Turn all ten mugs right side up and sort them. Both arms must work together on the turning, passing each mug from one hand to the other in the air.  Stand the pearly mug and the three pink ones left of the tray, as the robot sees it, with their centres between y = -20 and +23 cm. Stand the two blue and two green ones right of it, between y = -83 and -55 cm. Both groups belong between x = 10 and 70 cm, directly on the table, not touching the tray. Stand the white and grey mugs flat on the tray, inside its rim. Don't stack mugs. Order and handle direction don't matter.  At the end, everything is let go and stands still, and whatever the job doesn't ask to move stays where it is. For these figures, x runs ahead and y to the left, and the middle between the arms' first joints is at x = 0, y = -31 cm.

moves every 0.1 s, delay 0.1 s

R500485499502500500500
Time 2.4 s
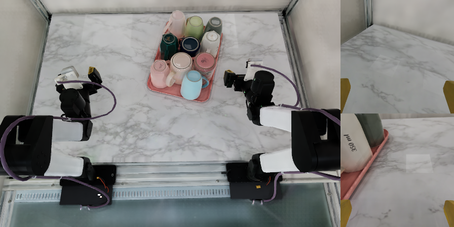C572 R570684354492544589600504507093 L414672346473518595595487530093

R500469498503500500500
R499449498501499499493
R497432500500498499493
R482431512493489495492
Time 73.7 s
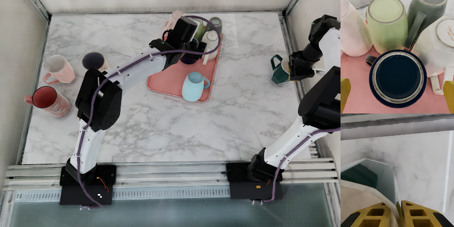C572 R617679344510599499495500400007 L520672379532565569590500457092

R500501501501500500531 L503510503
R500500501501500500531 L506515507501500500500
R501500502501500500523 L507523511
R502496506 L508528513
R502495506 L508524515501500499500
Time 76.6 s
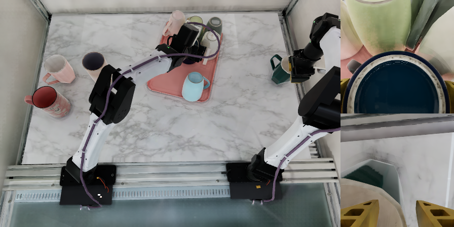C572 R617676346511599502495502400037 L524685385532565569590501457086

R476423491518495502500 L499503498499500500460
R462407491532491503500 L499503498
R443409484541486506500 L498492497
R432422484545482508500 L497480496
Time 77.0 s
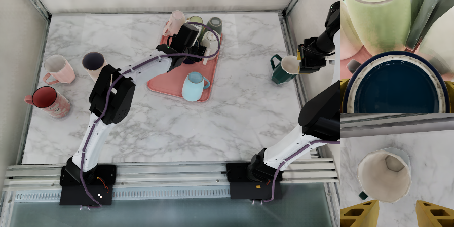C572 R613656345511597521498521402037 L524685385532565569590501457086

R427446488544478511500 L495453489498500498490
R426458497543476512500 L493426483496501496490
R429458502544476512500 L492402471488502488490
R429450503547477512500 L495380464483502478490
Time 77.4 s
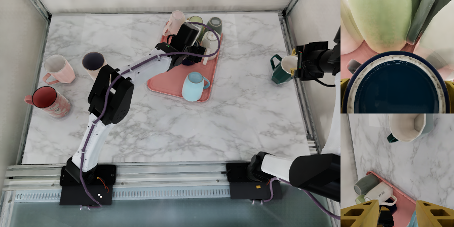C572 R594640337495582557509557419037 L522685381531571564590500456086

R430443502549478512500 L500366464481500466490
R432438500550479513500 L502359465480499458490
R434437501550481514500 L502363462478498454490
R436437501550482515500 L501373458475499453490
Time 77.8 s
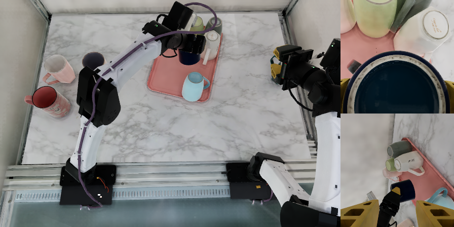C572 R574630334474552581514585450037 L520664373546577545588470462086

R436439502549482515500 L501375454474501453490
R438439502549483516500 L502372451474502452490
R441436498549484516500 L501365450477503451490
R445433491549487516500 L500359449480503451490
